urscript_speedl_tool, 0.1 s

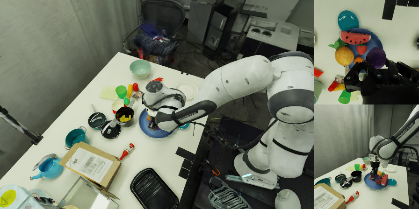R -9 845 435, 1 100 1, -34 2 -94, 59. Camera 955, 0 83 56, 100 0 0

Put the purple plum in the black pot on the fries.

speedl(in_tool([-0.028, 0.005, -0.040, 0.01, 0.00, 0.72]), a=5)
rq_move(201)
